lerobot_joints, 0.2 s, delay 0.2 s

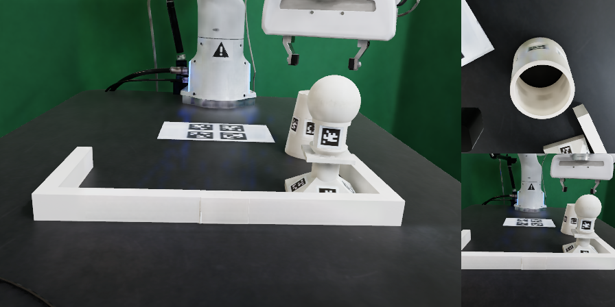R joints 43 1 -24 -153 1 154 91, 397 137 152, 0 1 -100, 48 88 1, 79. Camera 1092 -71 212, -95 9 -30, 8 100 5
{"j1.pos": 43.2, "j2.pos": 0.6, "j3.pos": -24.3, "j4.pos": -153.0, "j5.pos": 0.5, "j6.pos": 154.5, "j7.pos": 91.4, "grip.pos": 99}

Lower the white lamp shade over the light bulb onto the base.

{"j1.pos": 41.9, "j2.pos": 8.8, "j3.pos": -21.4, "j4.pos": -152.0, "j5.pos": 8.6, "j6.pos": 160.5, "j7.pos": 85.5, "grip.pos": 99}
